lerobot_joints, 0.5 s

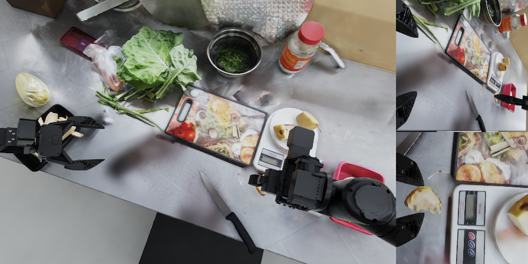R joints -75 -43 92 -117 -153 15 -78, 350 -68 65, 6 5 -100, 3 -100 -5, 46. L joints -17 104 -70 -94 58 -42 -41, 313 403 111, 37 -73 -57, -91 -40 -8, 88. Camera 234 96 771, 28 9 -95, 32 -95 0
{"right_j1.pos": -75.2, "right_j2.pos": -42.7, "right_j3.pos": 91.5, "right_j4.pos": -116.6, "right_j5.pos": -153.4, "right_j6.pos": 15.1, "right_j7.pos": -77.7, "right_grip.pos": 50, "left_j1.pos": -17.0, "left_j2.pos": 104.2, "left_j3.pos": -70.4, "left_j4.pos": -93.7, "left_j5.pos": 57.5, "left_j6.pos": -41.6, "left_j7.pos": -40.7, "left_grip.pos": 95}

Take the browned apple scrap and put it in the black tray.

{"right_j1.pos": -77.5, "right_j2.pos": -35.1, "right_j3.pos": 91.6, "right_j4.pos": -114.8, "right_j5.pos": -155.0, "right_j6.pos": 12.5, "right_j7.pos": -75.9, "right_grip.pos": 42, "left_j1.pos": -17.4, "left_j2.pos": 104.1, "left_j3.pos": -62.9, "left_j4.pos": -104.6, "left_j5.pos": 52.4, "left_j6.pos": -30.7, "left_j7.pos": -37.7, "left_grip.pos": 95}
